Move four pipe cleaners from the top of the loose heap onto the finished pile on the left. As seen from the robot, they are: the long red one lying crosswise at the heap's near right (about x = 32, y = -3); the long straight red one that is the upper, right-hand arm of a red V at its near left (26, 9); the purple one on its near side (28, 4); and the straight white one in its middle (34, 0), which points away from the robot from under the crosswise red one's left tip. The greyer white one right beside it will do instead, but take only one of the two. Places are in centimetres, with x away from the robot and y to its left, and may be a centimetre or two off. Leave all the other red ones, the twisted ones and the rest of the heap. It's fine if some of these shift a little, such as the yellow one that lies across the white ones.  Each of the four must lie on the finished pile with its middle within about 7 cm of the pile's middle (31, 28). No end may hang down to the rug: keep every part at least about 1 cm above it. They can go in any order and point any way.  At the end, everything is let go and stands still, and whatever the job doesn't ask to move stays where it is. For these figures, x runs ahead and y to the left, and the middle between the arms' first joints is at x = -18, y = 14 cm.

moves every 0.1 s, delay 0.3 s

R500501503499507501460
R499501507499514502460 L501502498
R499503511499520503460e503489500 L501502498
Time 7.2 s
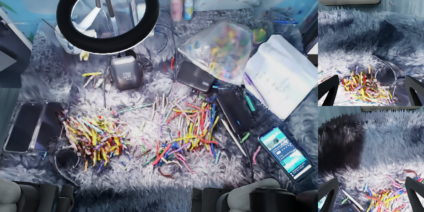C567 R523638249498600499400498509089e580580185 L434634252502600503400501507089e370564198

R498503514498522504460e502486503
R500504521498525503474
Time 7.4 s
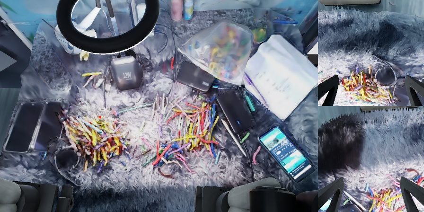C567 R524639250498600498402499519055e580579185 L434634252502600503400501507089e370564198

R501503529499528503491
R498506532499530504500e493511509
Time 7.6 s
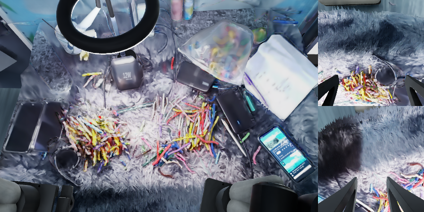C567 R523641252494600496408496539017e580578185 L434634252502600503400501507089e370564198

R497508534498531504500e491511513
R498506540500532504500
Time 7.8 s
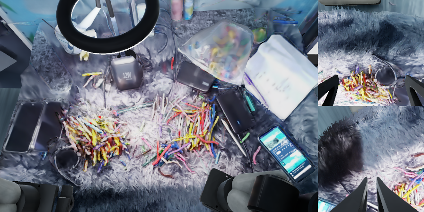C567 R524641257492600497415495553012e580579186 L434634252502600503400501507089e370564198

R496504542501532504500
R495506539499532505500
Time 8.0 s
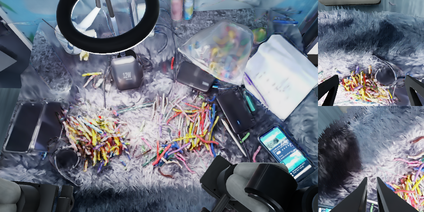C567 R524645261490599494430497571012e578582188 L434634252502600503400501507089e370564198

R495508537498532505500e483513521
R494509534498532505500e483508523
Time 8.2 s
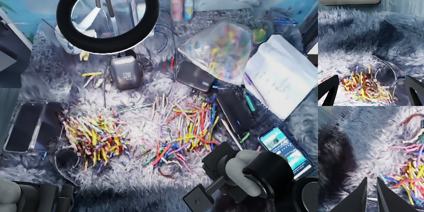C567 R524646270487599499449494586012e575586191 L434634252502600503400501507089e370564198

R496505537500531504500
R495506534501529504500
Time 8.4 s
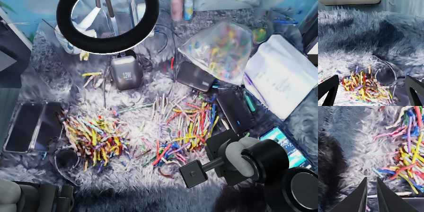C567 R524649276483599498471497596012e572590194 L434634252502600503400501507089e370564198

R493509528500528504500
R492512520499526504500e481510516
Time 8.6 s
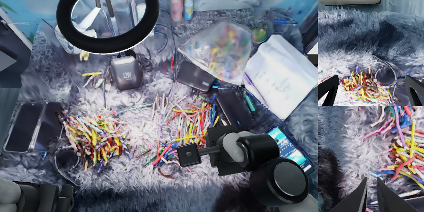C567 R524652284481598502499498600012e568593199 L434634252502600503400501507089e370564198

R492511516500523503500e483508514
R494507513500519503500
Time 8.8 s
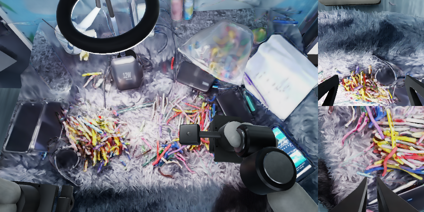C567 R524654287480598504515499599012e565596201 L434634252502600503400501507089e370564198

R493507510500516503500
R495506506500509502500
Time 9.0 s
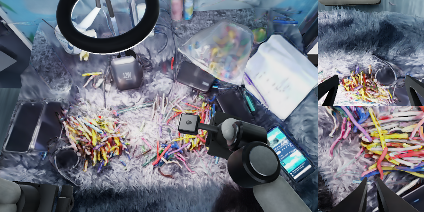C567 R524657289480598507532500595012e561598204 L434634252502600503400501507089e370564198

R497504505
R500503503
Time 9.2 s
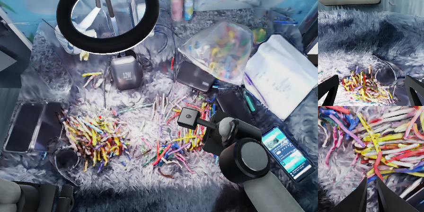C567 R522659291478597508542502591012e559600205 L434634252502600503400501507089e370564198

R500501503
R500500503
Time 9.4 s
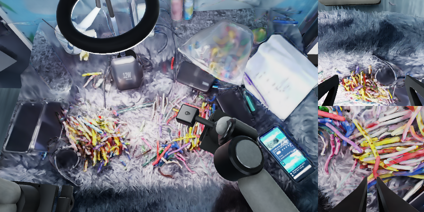C567 R521659291478597508544502590012e558601206 L434634252502600503400501507089e370564198

R500499504
R500499504
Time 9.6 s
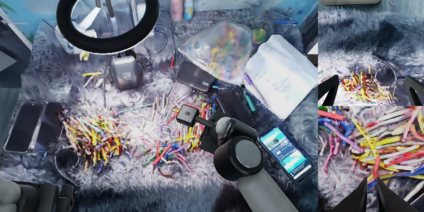C567 R521660291478597508545502590012e558601206 L434634252502600503400501507089e370564198

R500500503
R500499503
R500499502
hold
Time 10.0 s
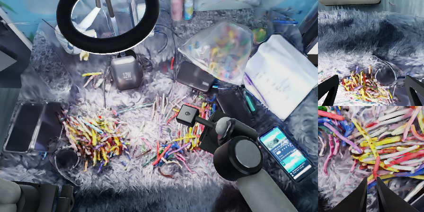C567 R521660292478597509545502589012e558601206 L434634252502600503400501507089e370564198

hold
R501503502
